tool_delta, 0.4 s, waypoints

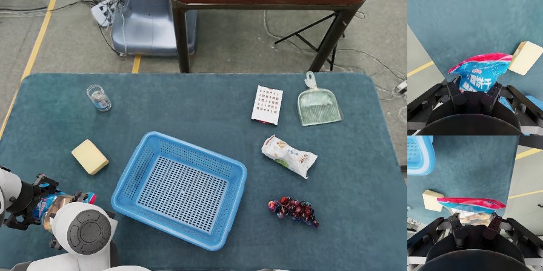R -375 728 78, -56 81 16, -30 -2 -95, 68. L -436 743 106, 13 99 -7, 44 0 90, 72. Camera 862, 0 92 40, 100 1 0

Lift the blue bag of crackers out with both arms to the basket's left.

R549492588502499499499 L516502588500499501499
